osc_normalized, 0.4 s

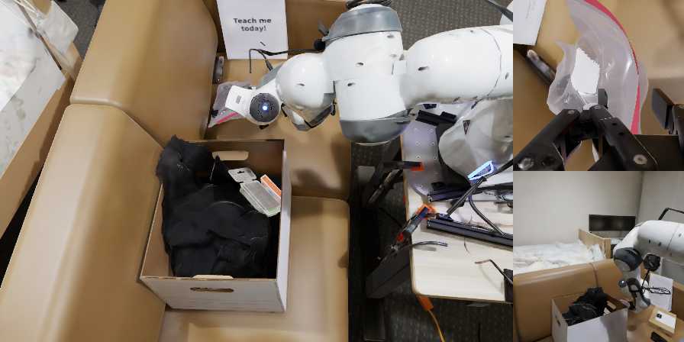R 531 -268 128, 12 -58 -81, -47 68 -56, 48. Camera 478 507 1198, 2 -46 -89, -100 -5 0

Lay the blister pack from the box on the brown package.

[-0.018, 0.069, 0.096, 0.000, 0.000, 0.000, -0.07]
